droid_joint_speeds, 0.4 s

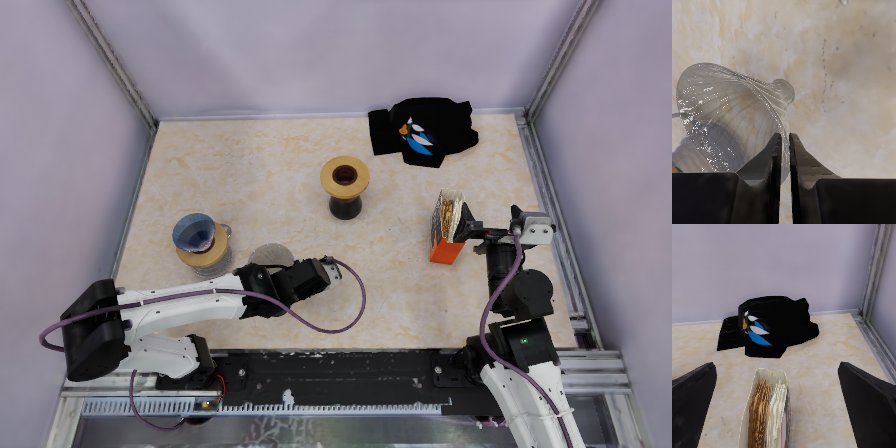R joints 12 13 22 4 15 0, 243 -298 284, 98 -5 19, -4 -100 -7, 91. L joints -65 76 44 -39 -31 9, 184 127 79, 58 -6 -81, -77 -38 -52, 5. Camera -157 -31 955, 49 3 -87, 0 -100 -4

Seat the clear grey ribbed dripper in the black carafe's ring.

[0.00, 0.00, 0.00, 0.00, 0.00, 0.00, 0.00, 0.04, -0.04, 0.30, -0.31, 0.03, 0.11, 1.00]
